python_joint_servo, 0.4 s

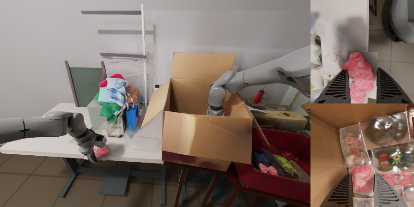R joints 55 -30 -147 -61 0 40 49, 564 -339 72, 0 -18 -98, 40 90 -17, 63. L joints -26 72 105 -104 -3 27 -46, 529 350 3, 23 -3 -97, -97 9 -24, 82. Base. Camera 48 28 662, 84 -3 -53, -3 -100 1
right.servo_j([0.957, -0.518, -2.564, -1.071, 0.003, 0.701, 0.859])
right.gripper.move(0.063)
left.servo_j([-0.451, 1.250, 1.835, -1.819, -0.048, 0.477, -0.806])
left.gripper.move(0.082)
base.move(0.000, 0.000, 0.000)

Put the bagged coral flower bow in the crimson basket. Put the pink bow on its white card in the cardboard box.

right.servo_j([0.960, -0.521, -2.565, -1.080, 0.001, 0.696, 0.857])
right.gripper.move(0.058)
left.servo_j([-0.449, 1.247, 1.836, -1.811, -0.050, 0.472, -0.812])
left.gripper.move(0.072)
